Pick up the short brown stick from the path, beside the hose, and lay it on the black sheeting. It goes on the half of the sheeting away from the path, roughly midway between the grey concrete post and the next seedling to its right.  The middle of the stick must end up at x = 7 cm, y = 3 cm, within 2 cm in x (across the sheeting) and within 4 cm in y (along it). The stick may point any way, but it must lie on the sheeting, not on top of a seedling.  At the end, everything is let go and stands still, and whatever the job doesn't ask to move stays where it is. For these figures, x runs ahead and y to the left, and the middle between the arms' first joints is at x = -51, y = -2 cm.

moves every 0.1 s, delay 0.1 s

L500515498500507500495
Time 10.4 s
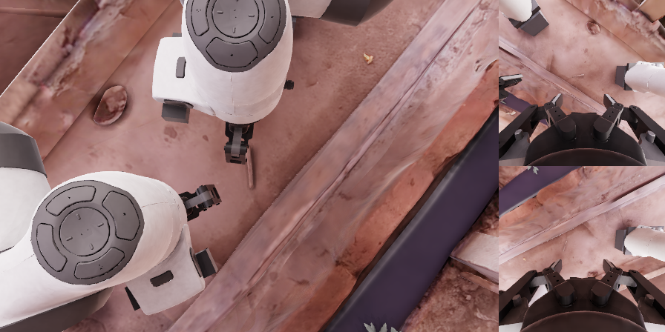C584 R474663250500600501409500458085e367579198 L498663285500600499512501599085e511579403

L501530496500513500495
L501534496500514500500
L502544496501517500495
L503548495501520499495
L503545495501520499500
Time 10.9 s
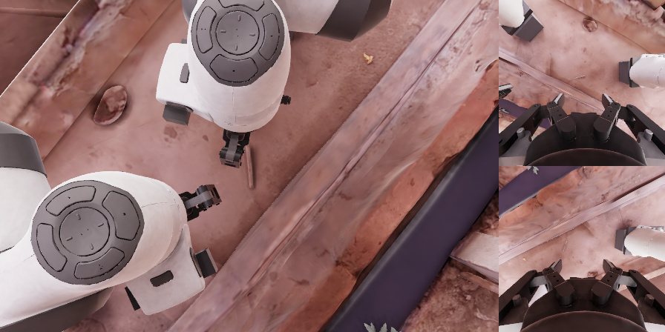C584 R474663250500600501409500458085e367579198 L498671283500600499525501597077e511577399

L503548495501521499495
L502550495501522500495
L502546496501520500500
L503549496501521500495
L503550495500522499495
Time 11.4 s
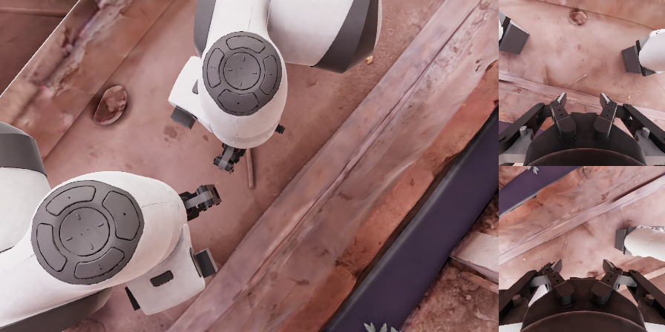C584 R474663250500600501409500458085e367579198 L498686281499600499547501588069e513574389

L503546496500520499500
L502548497501521499495
L502550496501522499495
L502546496501520499500
L503549497501521499495
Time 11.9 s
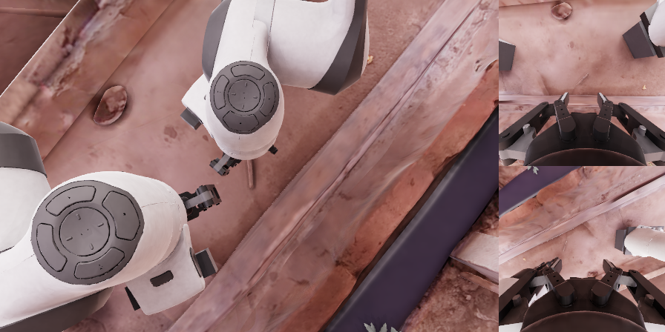C584 R474663250500600501409500458085e367579198 L498702279499600499567501574060e512571375

L503552497501522499495
L503548497501520499500
L503550498501521499495
L503552498501522499495
L502547498501520500500
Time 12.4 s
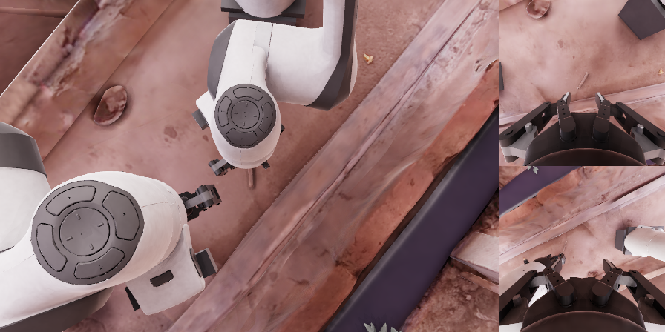C584 R474663250500600501409500458085e367579198 L499717277500600499584501555051e509571356

L502550498502520500500
L502551496501521499500
L502547495501519499500
L501546495501518499500
L501542495501516499500
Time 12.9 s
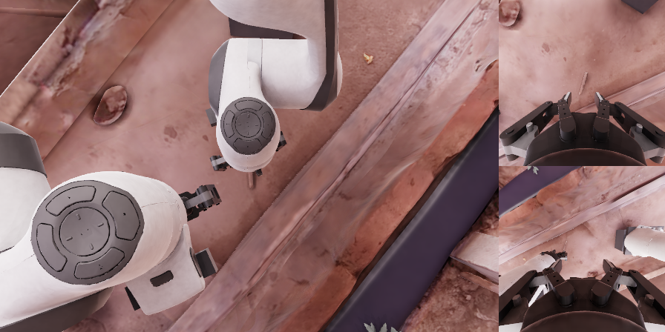C584 R474663250500600501409500458085e367579198 L499733277500600499594501533050e503576338

L502538495501514500500
L502533496501512500500
L502527496501510500500
L501523497501507500500
L500519497500506500500
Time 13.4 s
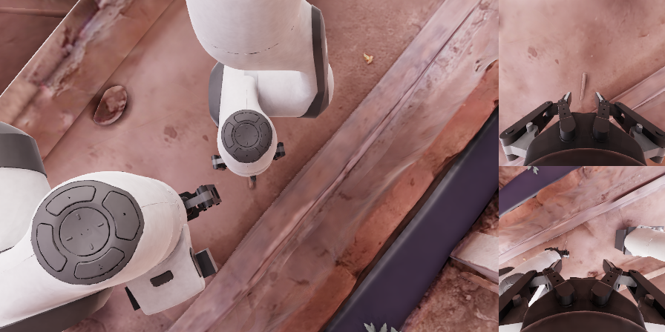C584 R474663250500600501409500458085e367579198 L500743277501600500598500518050e501582325

L500517498500505501500
L500516499500504501500
L501516499500504500500
L501515499500504500500
L501512499500504500500
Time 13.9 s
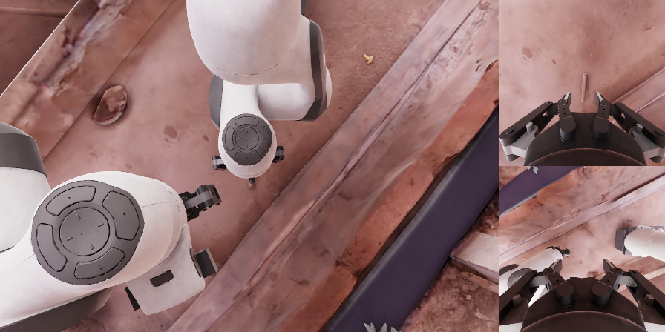C584 R474663250500600501409500458085e367579198 L499748276500600500599500514050e501585320

L500510499500503500500
L500507499
L500506499
L500505499
L500505500
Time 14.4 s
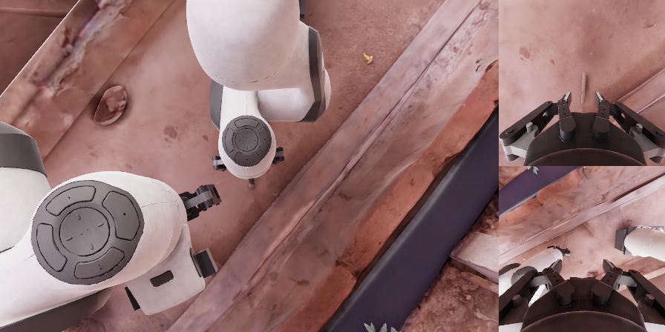C584 R474663250500600501409500458085e367579198 L500749276501600500599500513050e501587318

L500505500
L501504500
L501502500
hold
hold
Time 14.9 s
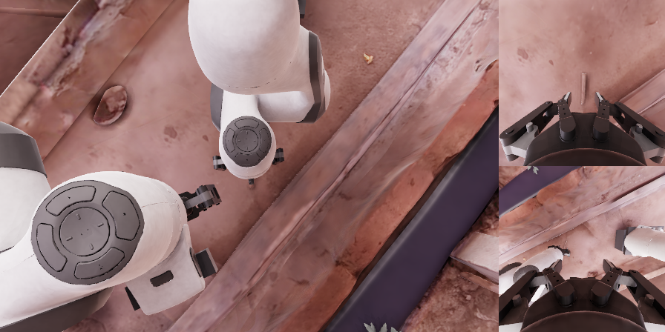C584 R474663250500600501409500458085e367579198 L500751276500600500599500511050e501588317

hold
hold
L500510501500501499494
L501521502499501498494
L502530503499501498491
L501536503499501497495
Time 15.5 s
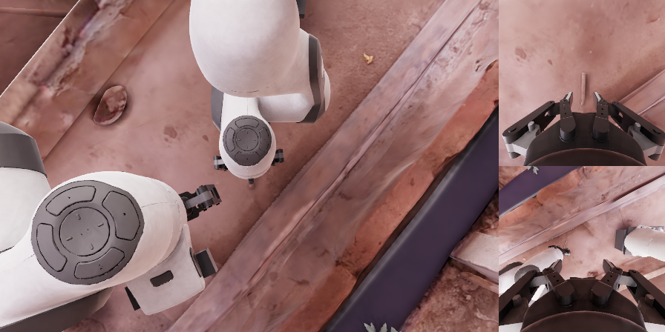C584 R474663250500600501409500458085e367579198 L500753276501600499599499511043e501590315

L501533501
L500528499
L501518497
L502509497
L502504497
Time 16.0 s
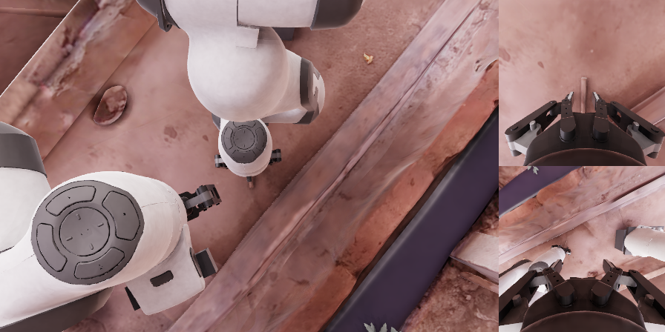C584 R474663250500600501409500458085e367579198 L500762277502600499600498509039e499598306

L502500498
L502500498
L502500499
L501500499500499499461
L501500500500499499461
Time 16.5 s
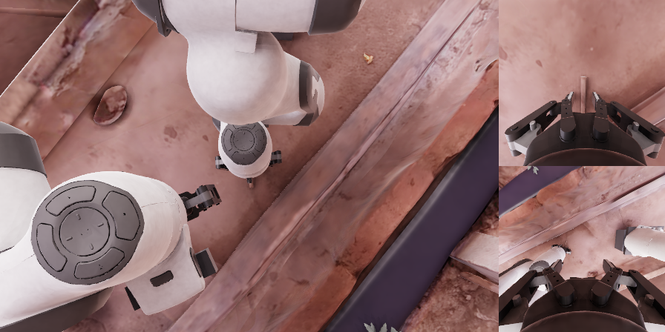C584 R474663250500600501409500458085e367579198 L500763277502600498600498509037e499599306

L500500500500499500466
L500500501500499500475
L500500501501500500485
L500500501501500500491
L500500501501500500491
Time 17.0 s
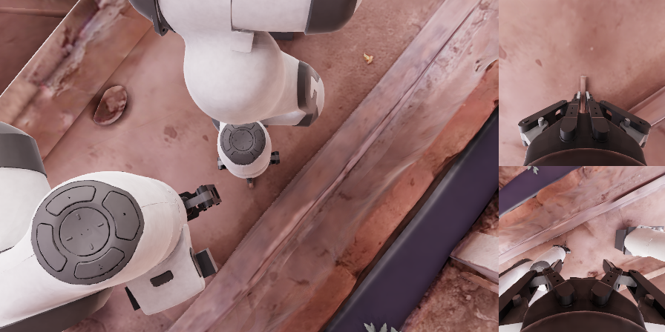C584 R474663250500600501409500458085e367579198 L500763276503600498600497509009e498599306

L500500501501500500491
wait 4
L500486501
L500472501
L500453501
L499437501
L498445504
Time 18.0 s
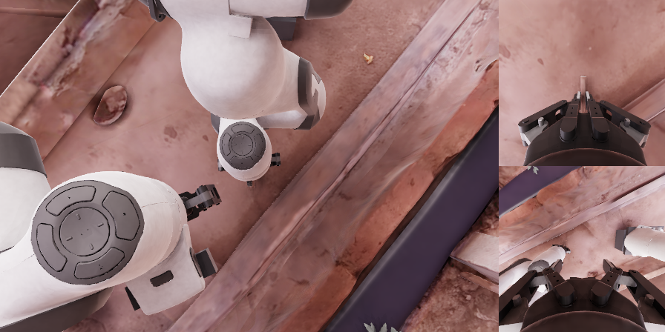C584 R474663250500600501409500458085e367579198 L501758275504600500599496509009e498595309

L498459507
L498475511
L500487511
L500493510
L500494508
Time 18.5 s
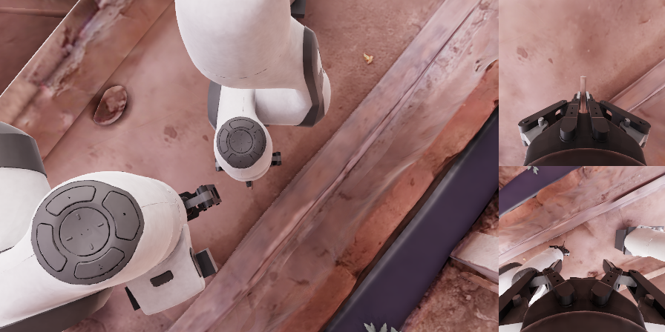C584 R474663250500600501409500458085e367579198 L500748275503600499600497509009e499586320

L500494506
L500494503
L500495501
L500497500
hold
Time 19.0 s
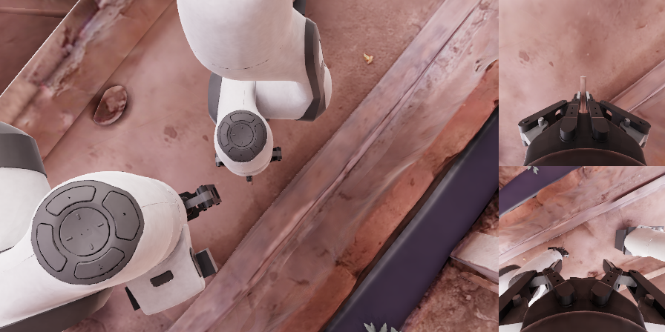C584 R474663250500600501409500458085e367579198 L500746277503600499600497509009e499585322

hold
L500502499
L500502499
L500502499
L500502499
L500502499
L500502499
L500502499
L505490495500492500491
L510478490500485500491
L516466484499478500491
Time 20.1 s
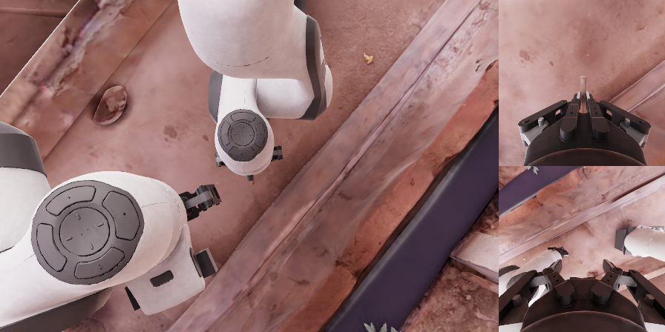C584 R474663250500600501409500458085e367579198 L501746277503600500599497513009e499584323

L518457480498475501491
L519455478498473502491
L520456479498473502491
L522459478499473502491
L524463477499473501491
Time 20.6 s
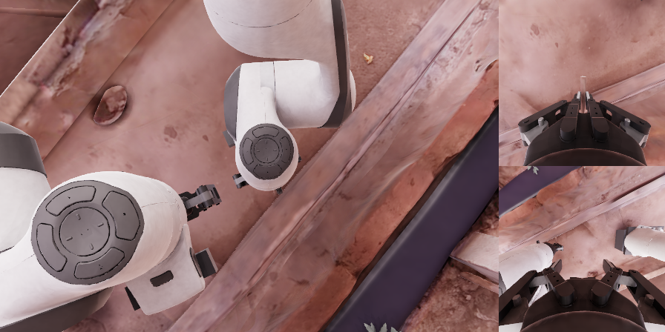C584 R474663250500600501409500458085e367579198 L510733270504600500590497544009e503578333

L525466475499473501491
L527469473499473501491
L528472472499473501491
L530474471499473501491
L532476470500473501491
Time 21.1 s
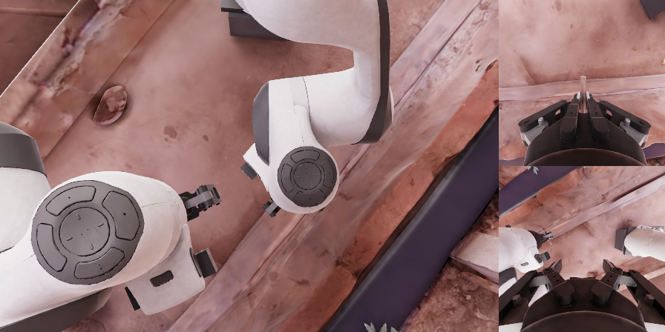C584 R474663250500600501409500458085e367579198 L520721261503600500569498572009e507575339

L533478470500473501491
L533480468500473501491
L533483467499473501491
L534488465500472501491
L534492464500472501491
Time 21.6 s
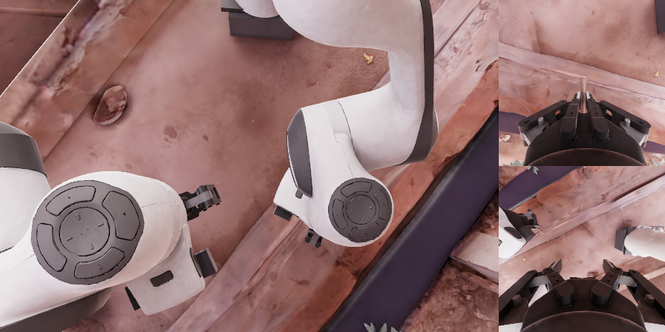C584 R474663250500600501409500458085e367579198 L533712251503600500541499591009e509576338

L535495463500472501491
L535497462500472501491
L536500462500472501491
L536501461500473501491
L537504460500473501491
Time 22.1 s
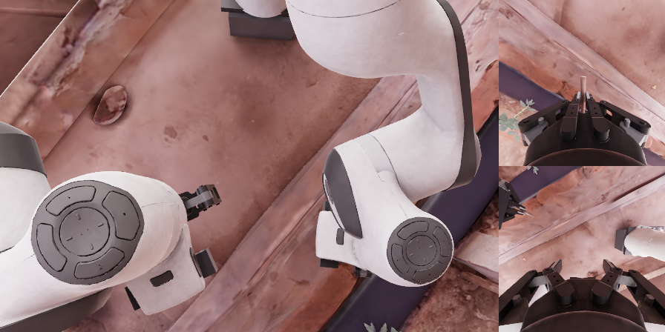C584 R474663250500600501409500458085e367579198 L547708241502600500506500600009e510579331

L537506460500473501491
L537509459500472501491
L537512459500472501491
L536516459500472501491
L536520460500473502491
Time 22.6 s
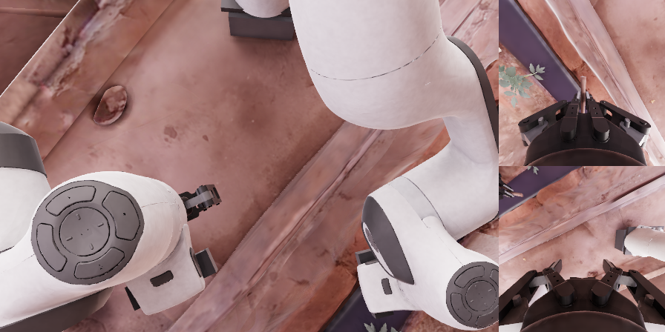C584 R474663250500600501409500458085e367579198 L561707230502600500471500596009e511586320

L535526461500473502491
L534531462499473502491
L530539465499473501491
L525545467499473502491
L517547473499478502491
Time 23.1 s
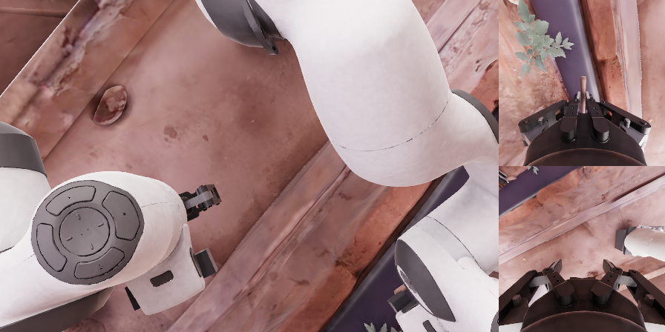C584 R474663250500600501409500458085e367579198 L574715220502600501440500580009e514596308

L511547477499482502491
L505540481499489502491
L502533483498494502491
L500522485497497502491
L500514486497498502491
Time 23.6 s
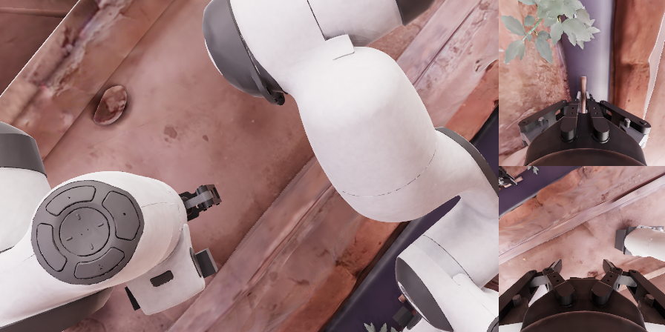C584 R474663250500600501409500458085e367579198 L578727217502600503427499569009e515607299

L500509487496499502491
L499507488496499502491
L499507489496499502491
L498508490496499502491
L500507491497499501537
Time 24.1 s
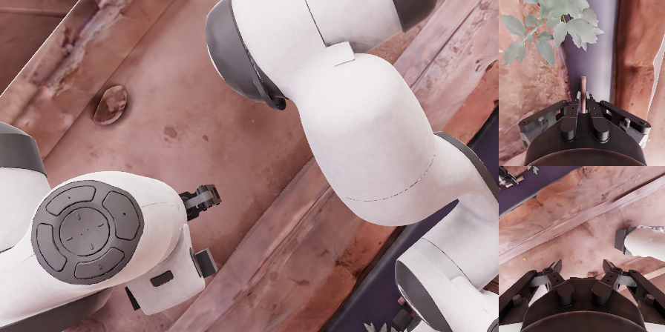C584 R474663250500600501409500458085e367579198 L578728216501600502426499568009e516608298

L501505494498500500537
L501501496499501500536
L501498498499501500526
L500481499500501500517
L500466500500501500508
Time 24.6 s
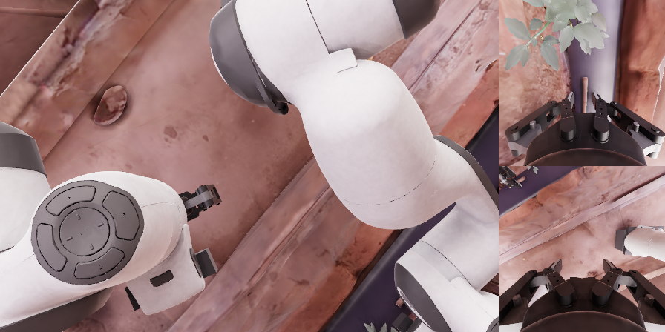C584 R474663250500600501409500458085e367579198 L578730214500600500426500567043e517609298

L495445505
L489427513
L487438518
L487457520503500501500
L489479522504500501500
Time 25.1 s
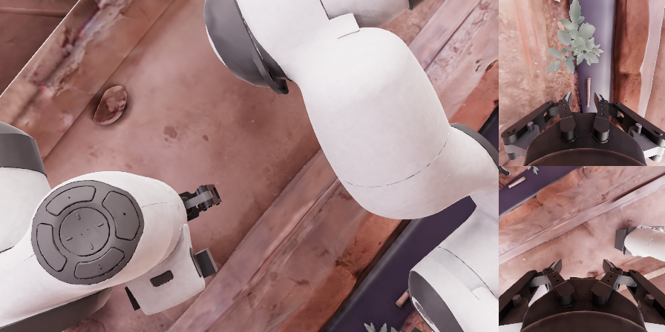C584 R474663250500600501409500458085e367579198 L578713210501600497427503568047e516603302

L492494523505499500500
L494499522505499500500
L494498520505499500500
L494495516503500500500
L496493511
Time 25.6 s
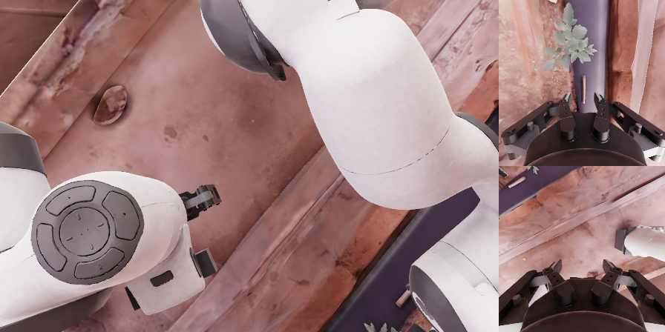C584 R474663250500600501409500458085e367579198 L576712214500600499426501568047e515600304

L497493506
L499496503
hold
L501502499
L501503498
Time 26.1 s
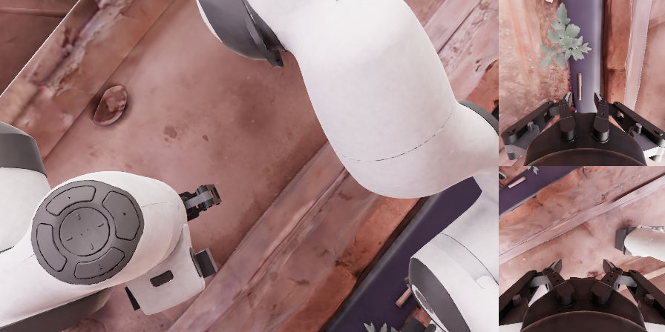C584 R474663250500600501409500458085e367579198 L575709216500600500426500568047e514598306

L501502497
L502502497
L502502497
L502502497
L502502497
L502502497
L502502497
L502502497
L502501497
L502501496
L501500496
L501500497
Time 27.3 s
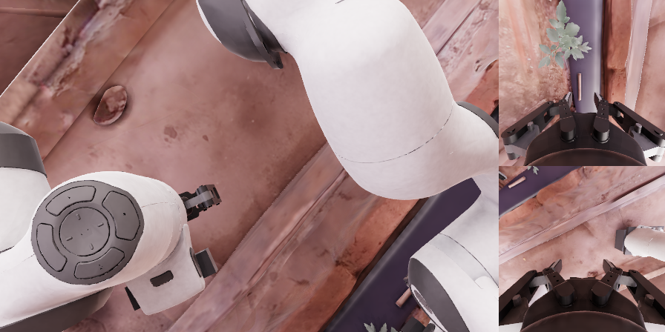C584 R474663250500600501409500458085e367579198 L575710216500600500426500568047e514598306

hold
hold
hold
hold
hold
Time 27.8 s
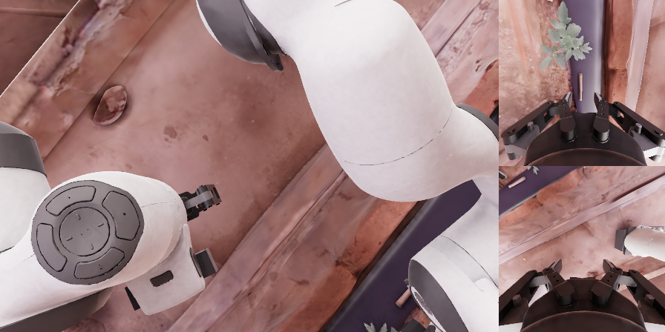C584 R474663250500600501409500458085e367579198 L575710216500600500427500568047e514598306

done
